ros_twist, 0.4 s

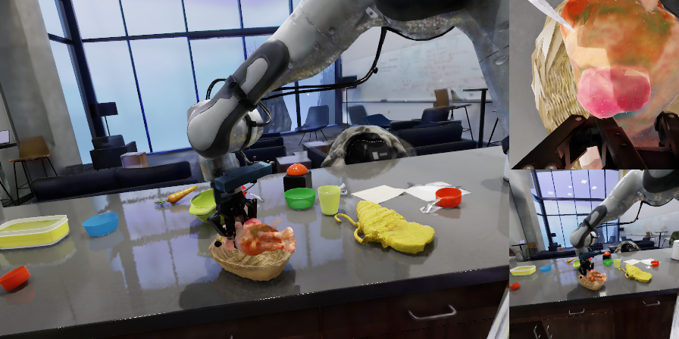R 547 104 78, -24 -4 -97, 6 100 -6, 32. Camera 27 492 425, 73 -64 -25, -67 -73 -11

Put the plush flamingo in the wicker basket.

twist: {linear: {x: -0.001, y: 0.001, z: -0.034}, angular: {x: 0.00, y: 0.00, z: 0.00}}
gripper: {position: 0.000}
